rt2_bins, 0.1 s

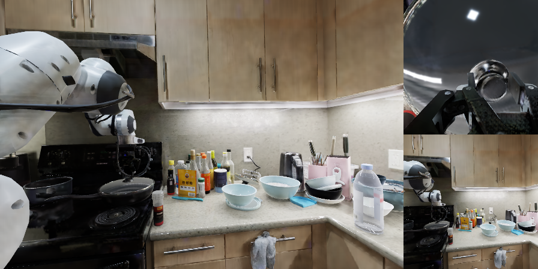R 639 390 174, 0 0 -100, -42 91 0, 45. Camera 2 -290 396, 93 37 -1, 37 -93 -3

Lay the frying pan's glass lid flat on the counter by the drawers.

0 128 127 131 128 128 128 240
